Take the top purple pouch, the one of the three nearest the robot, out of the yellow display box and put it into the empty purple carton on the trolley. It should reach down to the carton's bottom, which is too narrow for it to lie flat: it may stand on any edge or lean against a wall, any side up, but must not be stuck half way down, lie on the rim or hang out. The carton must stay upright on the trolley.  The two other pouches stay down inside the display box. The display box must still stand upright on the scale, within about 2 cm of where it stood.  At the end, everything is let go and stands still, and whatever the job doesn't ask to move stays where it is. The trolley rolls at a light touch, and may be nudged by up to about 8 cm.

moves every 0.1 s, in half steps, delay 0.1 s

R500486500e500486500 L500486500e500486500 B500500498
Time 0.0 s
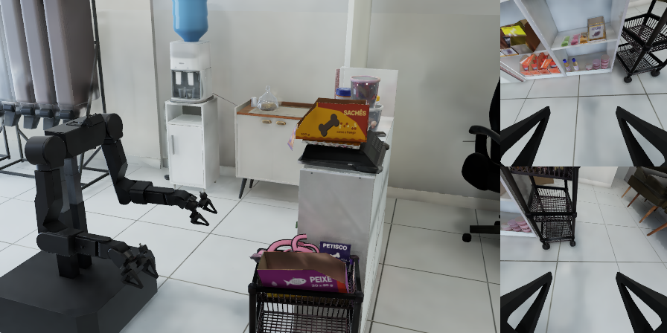C520 R409767651574554459461485409099e298743689 L459765786583554483469518407099e350742829

R502468499e503472501 L503468497e503472497
R502456499e503460501 L503454497e503458497
R499444498e500448500 L501444497e502448499
R499436498e500438500 L503436497e502438499
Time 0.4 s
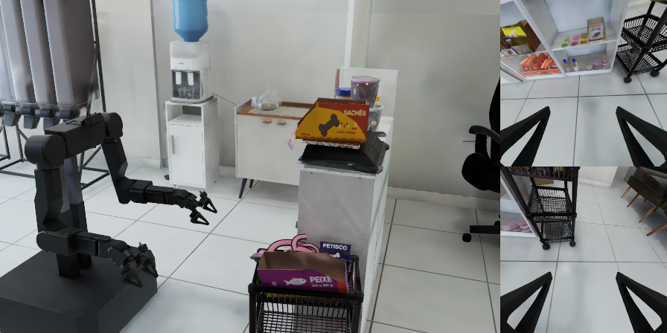C520 R409766651574554459461485409099e298741689 L459764785583554483469518407100e350741829

R501430497e500432500 L502428499e502432499
R502420499e503424501 L503422497e501424497
R503414501e501416502 L505414496e501416497
R504412499e501408502 L504414499e499408498
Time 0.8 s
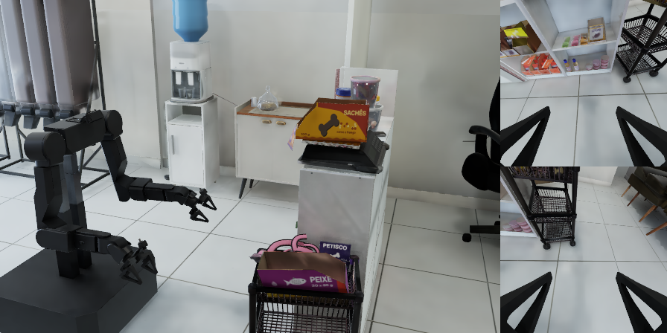C520 R409761651573555460461485409099e298738689 L459760785582555483469518407100e350738829

R504414499e501400502 L504414499e499400498
R503416501e500394504 L504414499e499392496
R504414505e501386508 L505414496e497386492
R506414504e502378510 L504412494e497378491
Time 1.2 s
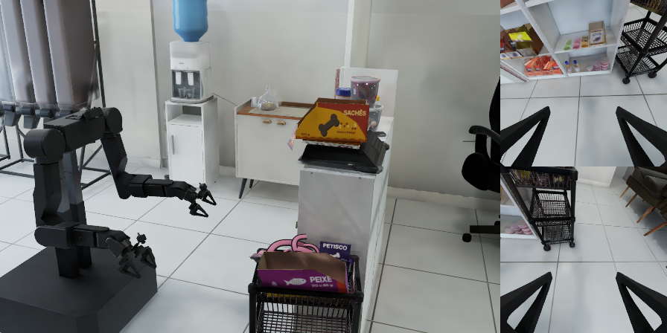C520 R408755651573555459460485409099e298735688 L458754786582555484469518406100e351735830

R506414504e502372512 L506410493e496372489
R508428504e504378516 L507422495e493378488
R508438505e504386518 L509434495e492386484
R508436505e504378518 L505434496e492378484
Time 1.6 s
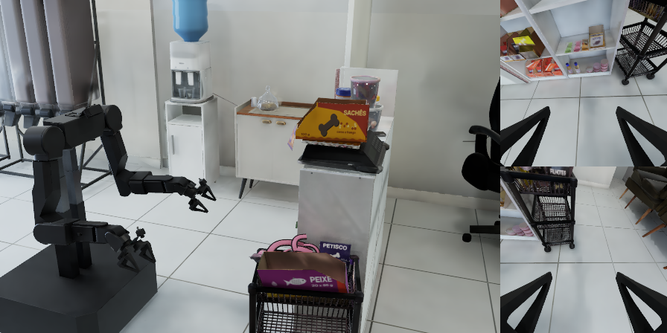C520 R408749650573555459461485409099e297732687 L458748786582555484469518407100e351732831

R507442506e504384518 L506440498e492384484
R507436506e504376518 L505432496e492376484
R506440504e504382518 L506438498e492382484
R506432504e504374518 L505430496e490374484
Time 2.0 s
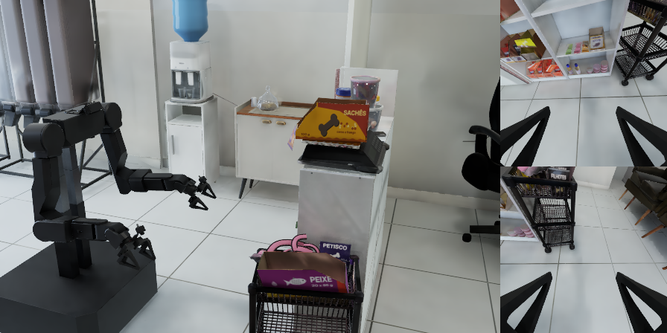C520 R408746650573555459461485409099e297729687 L458745786582555483469518407100e351728831

R506438504e504380518 L506436498e490380484
R508442504e505386519 L507442495e492386484
R508436504e504378518 L506434498e492378484
R506444504e504384518 L503440497e492384484
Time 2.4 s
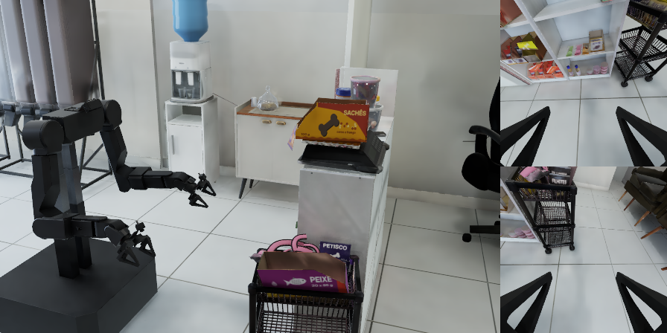C520 R408743651573555459461485409099e297726687 L458741786582554483469518407100e351725831

R506434504e504376518 L505432496e492376484
R506442504e504382518 L505440496e492382484
R508434504e505374519 L505430496e492374484
R506440504e504380518 L505436496e492380484
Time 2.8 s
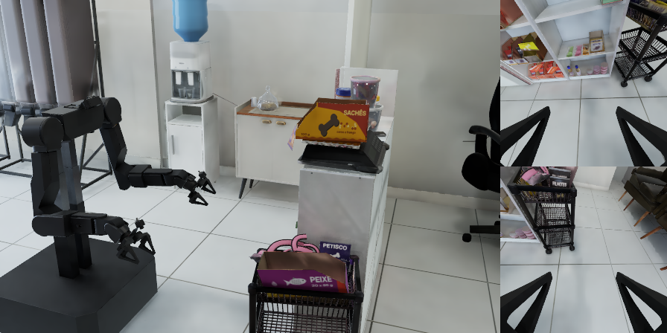C520 R408740651573555459461485409099e297723687 L458739786582555483469518407100e351722831

R508444504e504386518 L507442495e492386484
R506436504e504378518 L505434496e492378484
R506444504e504384518 L505440496e492384484
R506436504e504376518 L505432496e492376484
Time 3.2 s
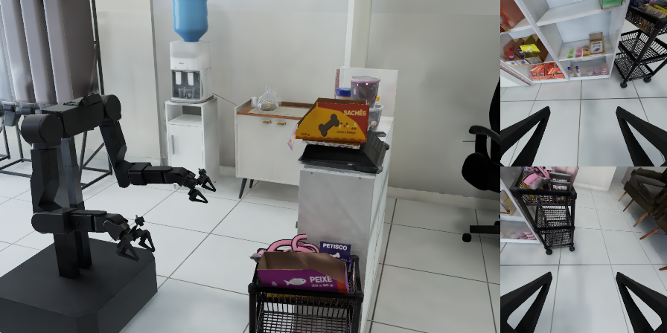C520 R408737651573555459461485409099e297720687 L458735786582555483469518407100e351719831

R506442504e504382518 L505440496e490382484
R507434506e505374519 L505432496e492374484
R506440504e504380518 L505438496e492380484
R508444504e504386518 L505442496e492386484
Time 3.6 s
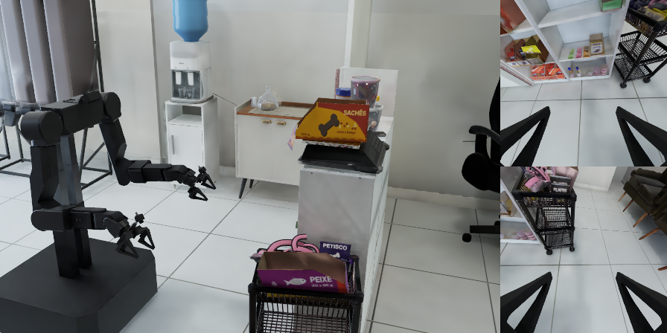C520 R408734651573555459461485409099e297717687 L458733786582555483469518406100e351716831

R506438504e504378518 L505436496e492378484
R506442504e504384518 L506442498e492384484
R506436504e505376519 L505434496e490376484
R506442504e504382518 L506438498e492382484
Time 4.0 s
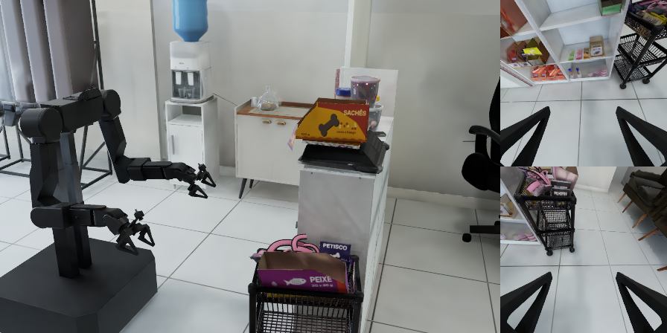C520 R408731651573555459461485409099e297714687 L458729786582554483469518406100e351713831

R506434504e505374519 L505430496e492374484
R506440504e504380518 L506438498e492380484
R508444504e504386518 L507442495e492386484
R506438504e504378518 L506436498e492378484
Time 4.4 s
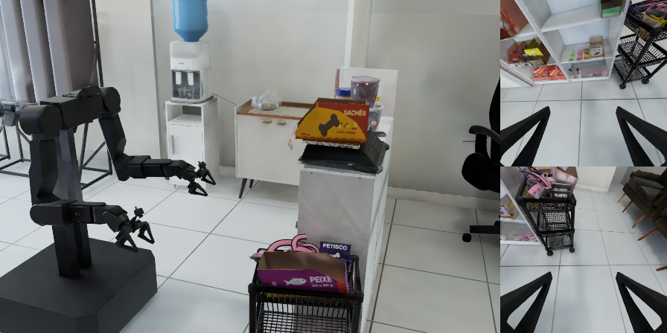C520 R408728651573555459461485409099e297711687 L458726786582555483469518406100e351710831

R506444504e504384518 L506440498e492384484
R506436504e504376518 L506432498e492376484
R506442504e504382518 L506440498e492382484
R506434504e504374518 L506432498e492374484
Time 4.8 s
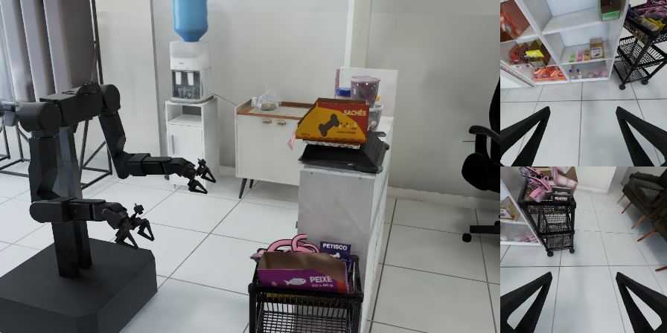C520 R408725651573555459461485409099e297708687 L458723786582555483469518406100e351707831

R506440504e505380519 L506438498e490380484
R508444504e505386519 L505444496e490386484
R506438504e504378518 L506436498e492378484
R506442504e504384518 L504440499e492384484
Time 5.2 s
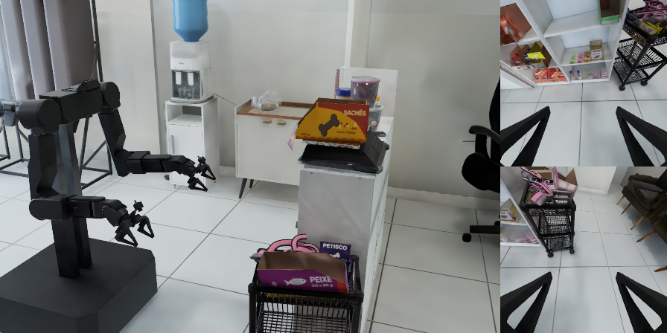C520 R408722651573555459461485409099e297705687 L458720786582554483469518406100e351704831

R506436504e505376519 L505432496e492376484
R506442504e505382519 L506440498e492382484
R506434504e504374518 L506432498e492374484
R506440504e504380518 L506438498e492380484
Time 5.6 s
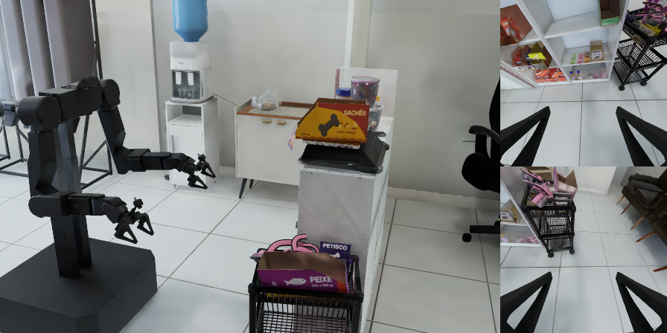C520 R408719651573555459461485409099e297702687 L458717786582555483469518406100e351701831

R508444505e505386519 L506444498e492386484
R508438504e504378518 L506436498e492378484
R506444504e504384518 L504440499e492384484
R506434504e504376518 L506432498e492376484
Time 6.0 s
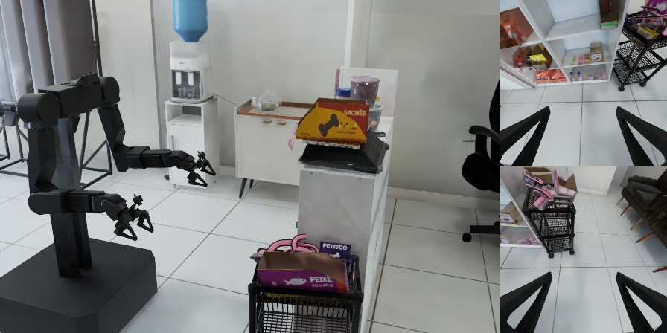C520 R408716651573555459461485409099e297699687 L458714786582554483469518406100e351698831

R506440504e504382518 L506440498e492382484
R508434504e504374518 L506432498e490374484
R506440504e504380518 L506438498e492380484
R508444504e504386518 L506444498e490386484
